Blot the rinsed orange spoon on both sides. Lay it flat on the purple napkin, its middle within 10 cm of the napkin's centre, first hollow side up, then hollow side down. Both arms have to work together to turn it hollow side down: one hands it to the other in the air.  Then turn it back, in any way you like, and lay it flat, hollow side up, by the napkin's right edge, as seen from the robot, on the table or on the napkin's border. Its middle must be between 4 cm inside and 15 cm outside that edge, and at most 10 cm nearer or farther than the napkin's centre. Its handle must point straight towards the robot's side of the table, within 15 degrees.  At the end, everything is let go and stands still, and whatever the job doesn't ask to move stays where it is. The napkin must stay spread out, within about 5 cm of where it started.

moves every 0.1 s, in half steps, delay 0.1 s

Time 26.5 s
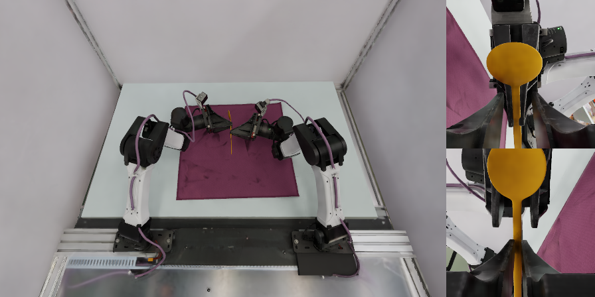C559 R504682379404491527501594535007 L505680386597492523500406466027

hold
hold
hold
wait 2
L500498500500500500495
L500498500500500500495
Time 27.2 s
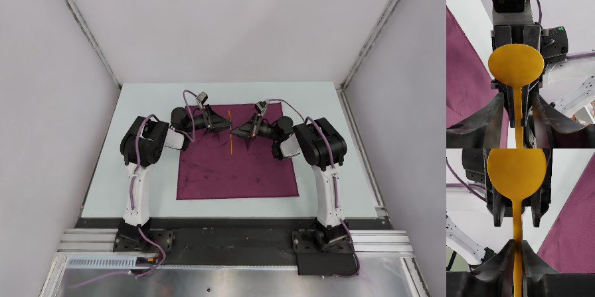C559 R504682379404491527501594535007 L505680386597492523501406466026

L500498500500500500494
L500498500500500500494
L500498500500500500495
L500498500500500500494
L500498500500500500494
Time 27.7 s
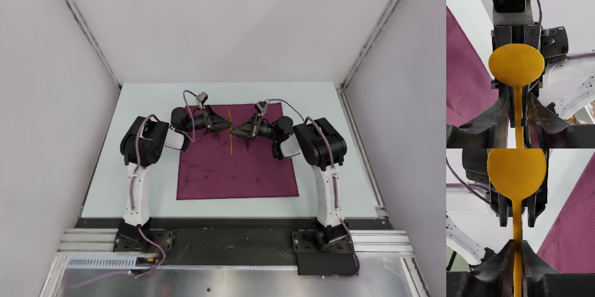C559 R504682379404491527501594535007 L505680386597492523501406466017

L500498500500500500494
L500498500500500500495
L500498500500500500495
L500498500500500500495
L500498500501500499495
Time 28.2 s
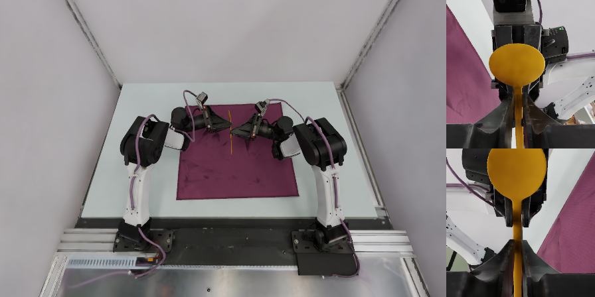C559 R504682379404491527501594534007 L505680386597492523501406466007

L500498500501500499495
L500498500501500499495
L500498500501500499495
L500498500500500500507
R500498500501500501529
R500498500501500501529
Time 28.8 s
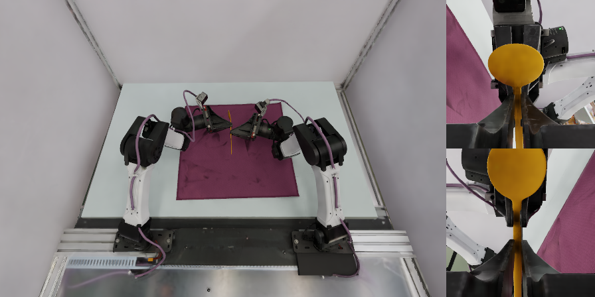C559 R504682379404491527501594534013 L505680386597492523501406466006

R501498501501500501522
hold
R524500502500500497500 L494500500502500517500
R547500503499500493500 L487504498503502533500
R575498507499500484500 L485506495504504545500
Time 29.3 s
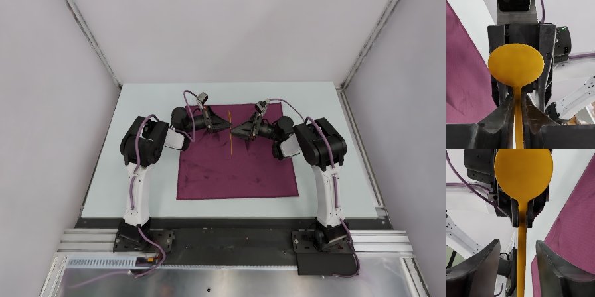C559 R505682379404491526501593536035 L505683387597498524506406468006

R595496508498500477500 L486494488508508550500
R578496499497500479500 L488496487508508541500
R575504493494496476500 L489514483504508543500
R574520489490494471500 L490532477500508547500
R568530485484494471500 L491532478498506542500
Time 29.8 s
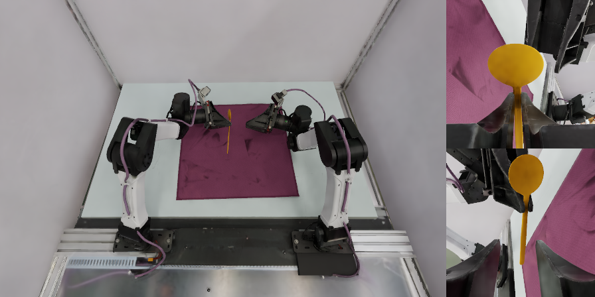C559 R521677383404500529512591540035 L503683387595521522528412463006

R575522490486496470500 L492520477503508547500
R577514494488496470500 L495510472505510550500
R551512491490494477500 L497510470505510555500
R529516481489492485500 L495510469505510558500
R508522471486492494500 L490516466505510561500
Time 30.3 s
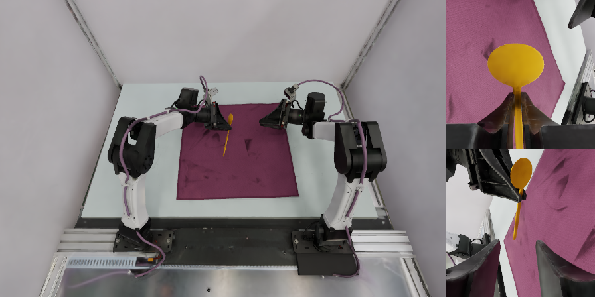C559 R534677387406516531528588539035 L504688387586547520551424459006

R501520472487492498500 L486520467503508562500
R499508479492494500500 L486528467502508564500
R499504482493494501500 L484536468499508564500
R499502484494494503500 L484548468498506565500
R499498487 L481562468496506566500
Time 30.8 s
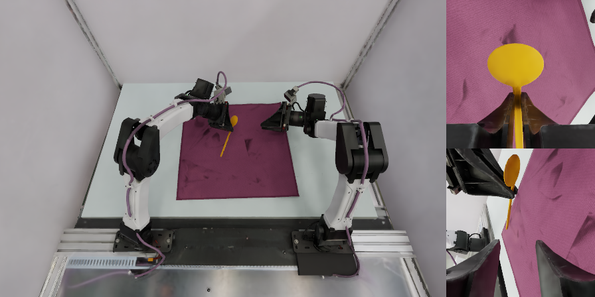C559 R534680384406518528528589535035 L506688385566572522571449452006

R499498493 L477572467492504568500
R499498496 L477570467493504569500
L477568469495504568500
L476570471496504566500
L474570472495504559500
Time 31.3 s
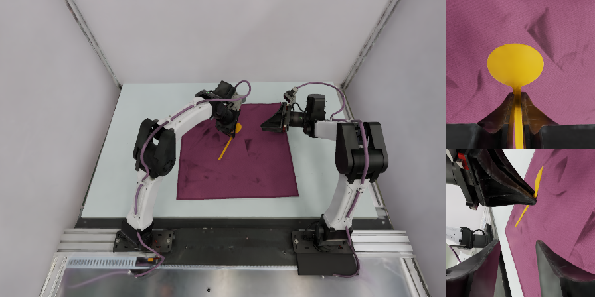C559 R534680383405518526526590535035 L507698383537590522583479449006

L473566474494502549500
L470556476494500541500
L474540481495500530500
L479530487495500521500
L483526488497500514500
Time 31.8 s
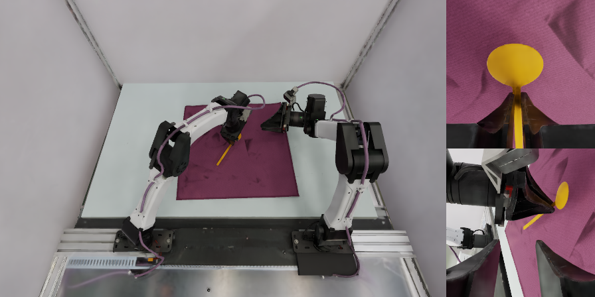C559 R534680383405517527526590535035 L506707381517596522585497448006

L488526487494502511500
L488528484494502508500
L491528484493502507500
L492526483493502507500
L492524483493502507500
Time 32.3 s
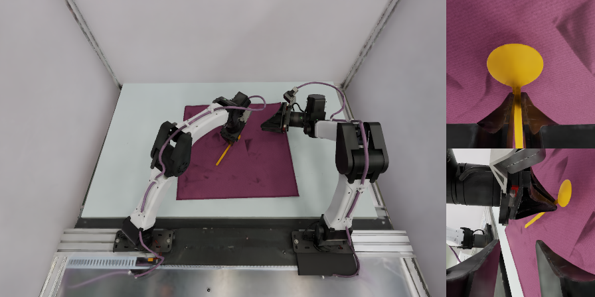C559 R534680383405517527526590535035 L505708381515596523585499448006

L491524481493502507500
L492524483493502507500
L492522483493502507500
L491522484493502507520
L491518484494502505520
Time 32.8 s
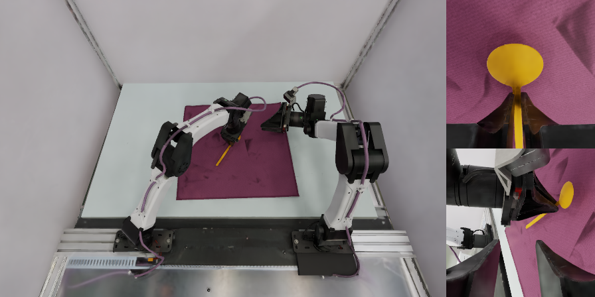C559 R534680383405517527526590535035 L505710380514597522585499447010

L491510487496500504516
L493502493
L497500500
L500502500
hold
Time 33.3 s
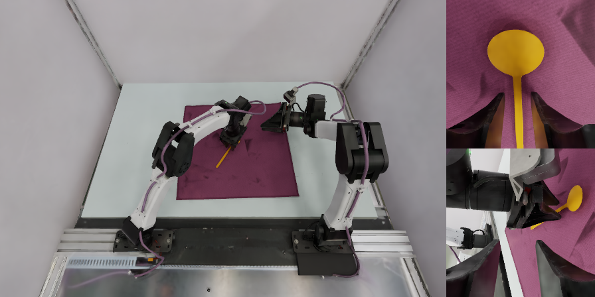C559 R534680383405517527526590535035 L504712379512597520585500447026

hold
hold
hold
L501500501501500499495
L501498501501500499495
L500498503501500499495
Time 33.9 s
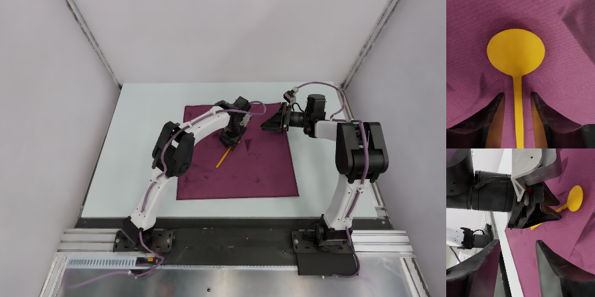C559 R534680383405517527526590535035 L504713378512597519585500447022

L500498503501500499494
L500498503500500500495
L500498503500500500494
L500498500500500500494
L499498501499500499495
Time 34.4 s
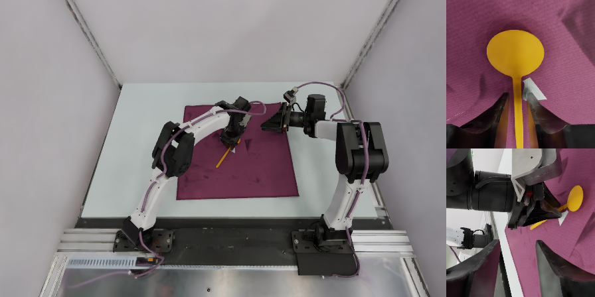C559 R534680383405517527526590535035 L504713379512597520585500447015

L500498500499500499495
L500498500500500500495
L501498499500500500495
L500498500500500500495
L499498501500500500495
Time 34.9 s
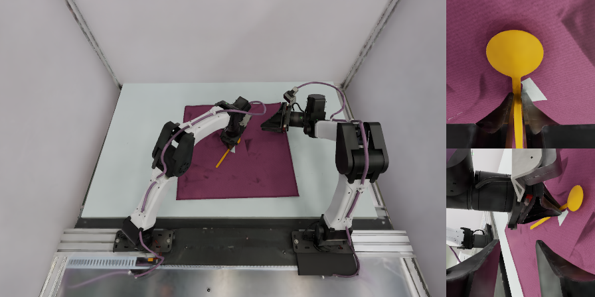C559 R534680383405517527526590535035 L504713379512597520585500447007

L500498500500500500495
L501498499500500500495
L500498500500500500507
L500476500499500493500
L500456503499498487500
L501436501497498473500
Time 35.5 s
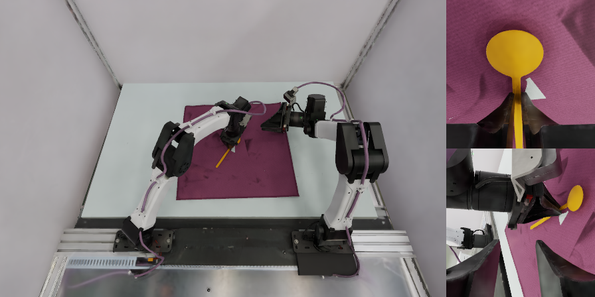C559 R534680383405517527526590535035 L504713379513597520585500447007

L504418502496496457500
L501408507498494445500
L505402520502492438500
L515408525505494432500
L525418524504496431500
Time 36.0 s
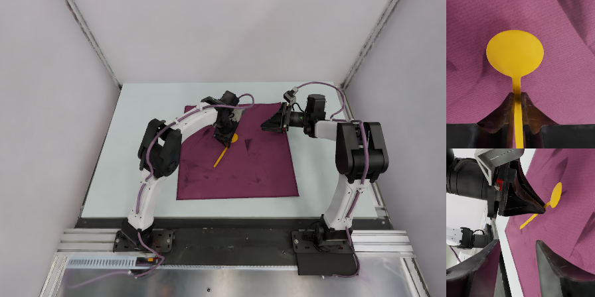C559 R534680383405517527526590535035 L501704377533593516584478451007

L528428518501496431500
L529430519501496431500
L526426519503494429500
L525420521504494428500
L526416522505494427500
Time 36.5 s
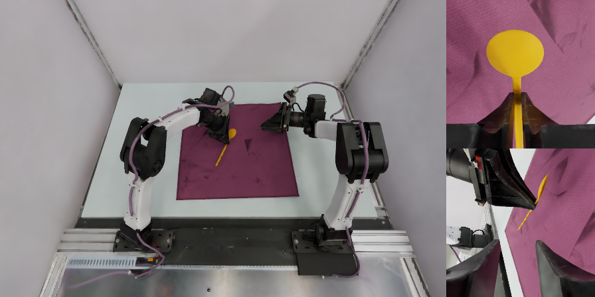C559 R534680383405517527526590535035 L501700378560578514575450457007

L526412525507496425500
L525412524507496425500
L522412523508498427500
R482502498500498506495 L518410522508498427500
R463504493498494513495 L516406523510498428500
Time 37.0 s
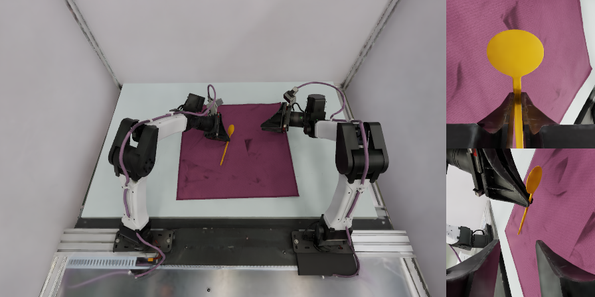C559 R534680383405517527526590535035 L502696379582554517556426464007

R437506491499490523494 L513404520510498428500
R417508490499486528495 L511404520512500431500
R428514493499486525500 L509412516513502444500
R438512495498488521500 L505422514513504450500
R452500498501492518500 L502440511509504456500
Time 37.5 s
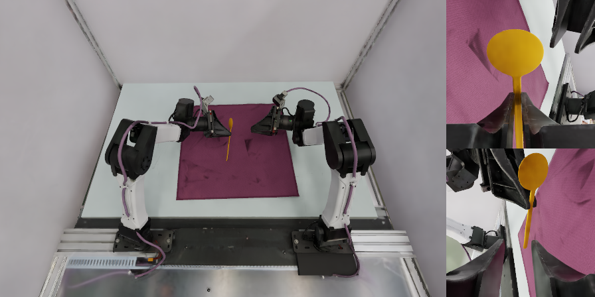C559 R522681381402506521513593533027 L504687382594525522532412465007

R456498500504494516500 L498460507506504462500
R457504501502494514500 L494474503503502468500
R466508504501496510500 L493476501504502475500
R471506510501498510500 L493474501504502475500
R474502513503500509500 L491472505505502476500
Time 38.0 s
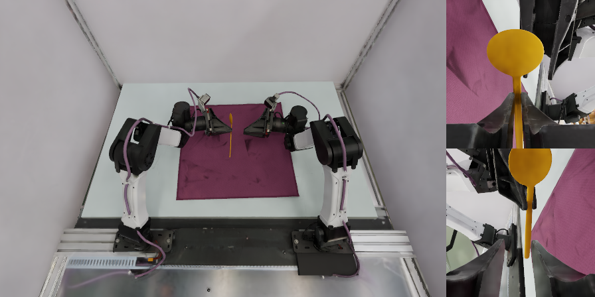C559 R516681378401499516504594533027 L505683383597509523517408465007

R473502515504502507500 L490478504504502475500
R471506513503502506500 L489484502502502476500
R471508516 L489484500501500475500
R474510516 L489482500502500479500
R481512518 L489482500505500485500
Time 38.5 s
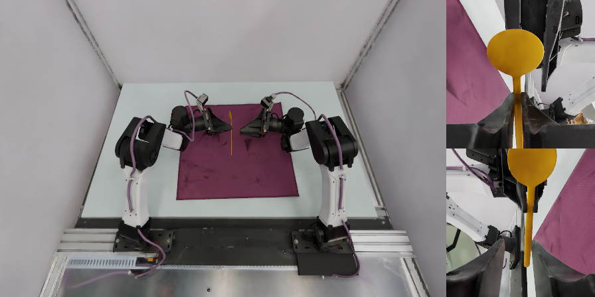C559 R513679378401496515501594535027 L505682384597497523505406466007

R488512517 L490484501505500490500
R491514517 L490488501504500493500
R491514517 L489494502503500494500
R491514517 L489498502
R492512512 L491500503
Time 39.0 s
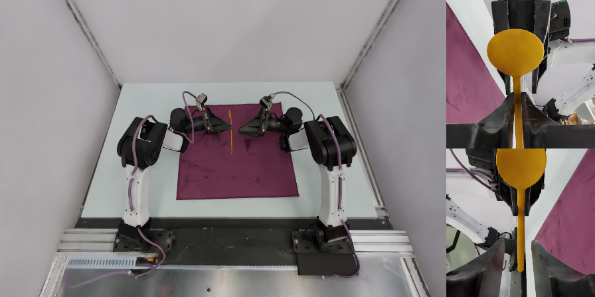C559 R512680380401495516501594535027 L504680384597493523502406465007

R493508507 L494502500
R496500501
hold
hold
hold
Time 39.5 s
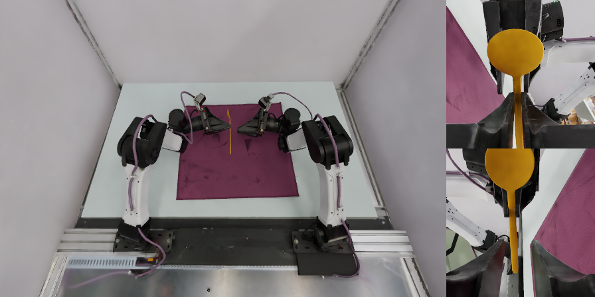C559 R511681380402495517501594535027 L503679384597492523500407464007

hold
R488500492
R476498486
R470498482
R471500481500498500500
R484500485
R490500490
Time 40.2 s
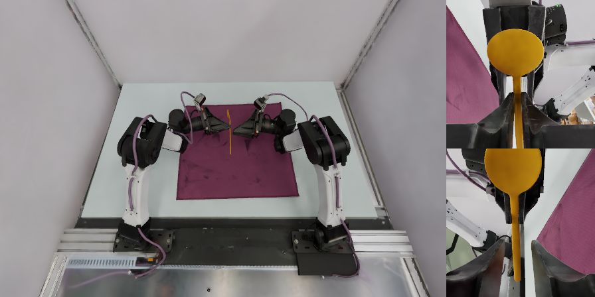C559 R506681378401495515500594535027 L503680384597492523501407464007

R490500493
R486500491501502499500
R483500488
R482502489
R489502491
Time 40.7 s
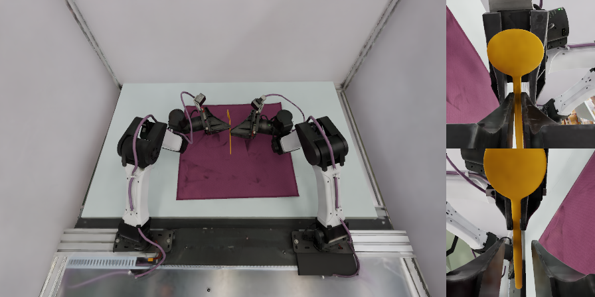C559 R503681377401494515500594535027 L503680384597492523501407464007

R497502494
R502502496
R503502494
R503502494
R503502494
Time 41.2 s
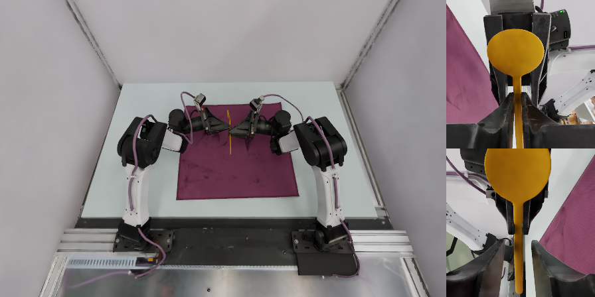C559 R502681377401494515500593536027 L503680384597492523501406465007

R503502494
R503500494
R503494497
R501490499
R500488500
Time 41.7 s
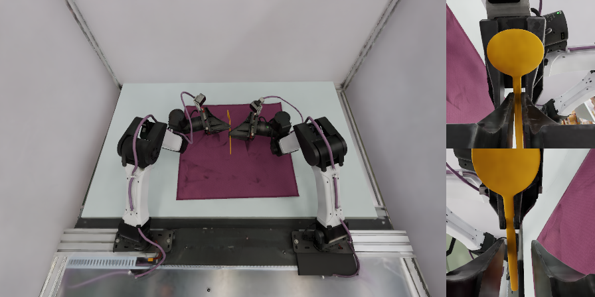C559 R502683377401496516502594534027 L503680384597492523501406465007

R500488500
R500494500
hold
hold
hold
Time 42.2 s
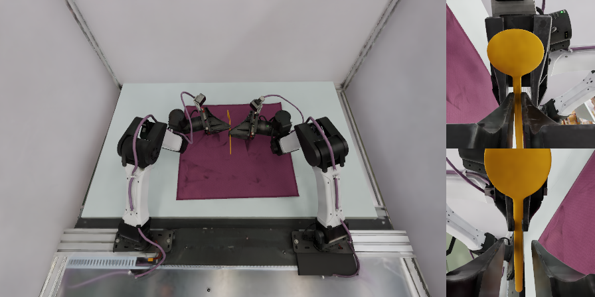C559 R502681377401495516501594535027 L503680384597492523501406465007

R500500500500500500495
R500500500500500500495
R500500500500500500494
R500500500500500500494
R500500500500500500495
R500500500500500500494
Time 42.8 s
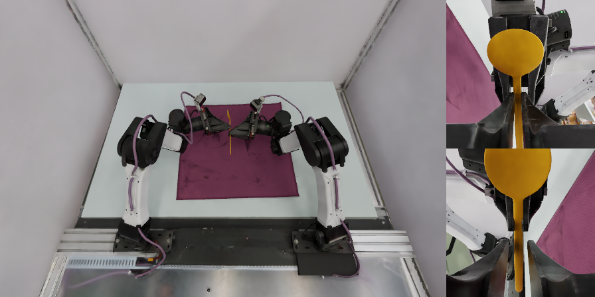C559 R502681377401495516501594535017 L503680384597492523501406465007

R500500500500500500494
R500500500500500500494
R500500500500500500495
R500500500500500500495
R500500500500500500495
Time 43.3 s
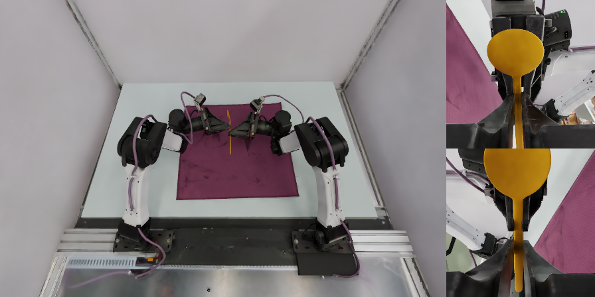C559 R502681377401496516502594535008 L503680384597492523501406465007

R501498499501500501495
R501498499503500500495
R501498499503500500495
R501498499501500501507 L500500500500500500530
L500500500500500500530
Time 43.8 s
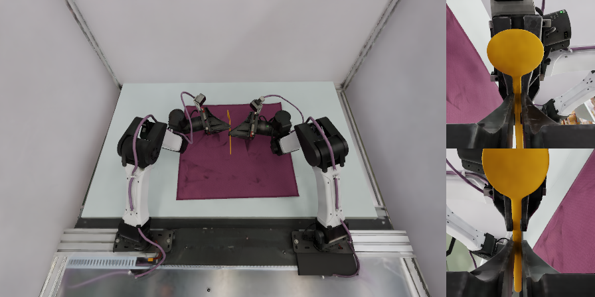C559 R502681377401496516502594535007 L503680384597492523501406465013

L500500500500500500523
hold
R515504502496502484500 L479500501501500504500
R531506501493506469500 L459500503500500508500
R545510502490510454500 L433496507501500516500
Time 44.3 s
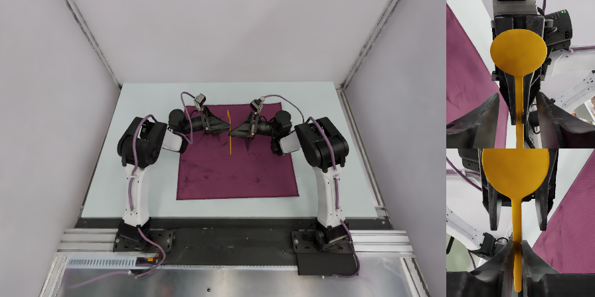C559 R503681376401499517505593535007 L502682383597494523502406466036

R555514503491512446500 L413484512503500521500
R564538504485514440500 L409464514509500524500
R565560502477514437500 L418454508512502524500
R566564501475512435500 L448464500509506519500
R570556495477512437500 L473476495505508512500
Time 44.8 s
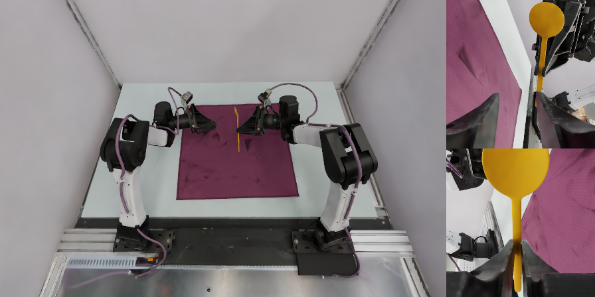C559 R512680378408529525536588532007 L487681386596507526515407467036

R574546491480510437500 L492482497505508506500
R578538490481510438500 L496476498507506502500
R581534490482510440500 L497466503510504499500
R585530489482510440500 L498462504511504498500
R588530486482510440500 L497462506511502498500
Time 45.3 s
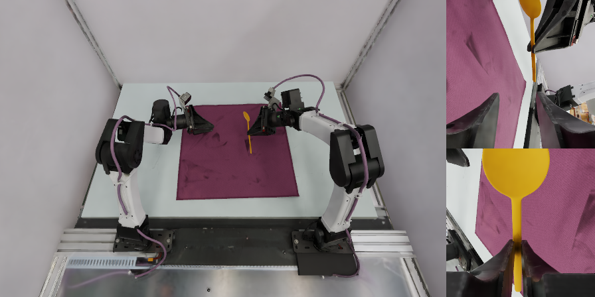C559 R524686379426561528566572521007 L486683385597510523517406469036

R591526489482510440500 L497468503510502499500
R597526489484512441500 L497476503507500499500
R599528489484512441500 L497488503
R607534488482512440500 L497500503
R611536490482512440500 L497506503
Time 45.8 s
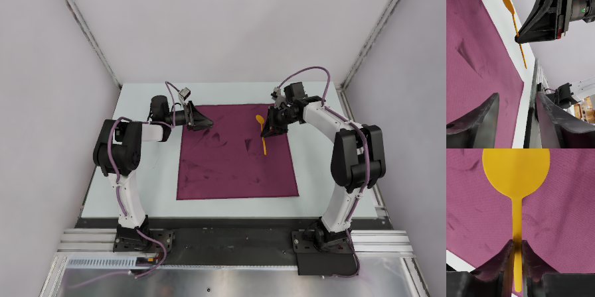C559 R539690379452583529588546512007 L486678386597508523516408464036

R585528492483508456500 L499506501
R587536490483508458500 L500506500
R589544490482508460500 L500506500
R588548492482506463500 L500506500
R595552494480506464500 L500506500
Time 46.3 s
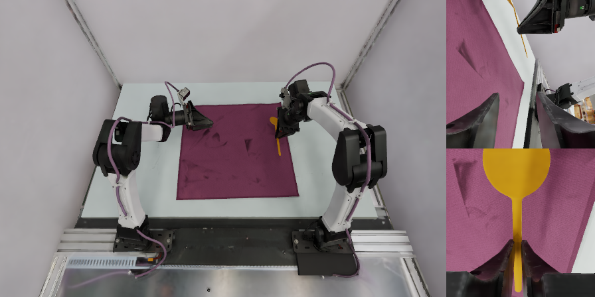C559 R553693379476593529597523506007 L486678386597508523516408464036

R596554495481506465500 L500506500
R596554495483506467500 L500506500
R596558495484504471500 L500506500
R594566492484502477500 L500506500
R573560490484502482500 L500506500
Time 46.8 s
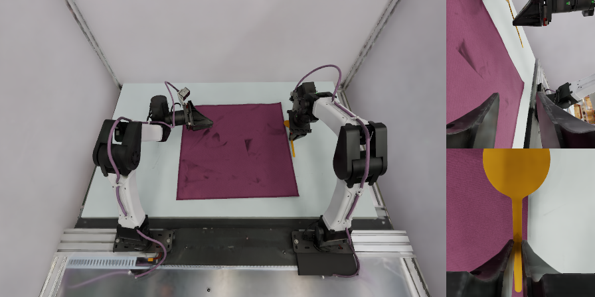C559 R569698380493596527600507501007 L486678386597508523516408464036

R561570487485500487500 L500506500
R550574486486498491500 L500506500
R540576487486498494500 L500506500
R533576488487498495500 L500506500
R522560491489498497500 L500506500
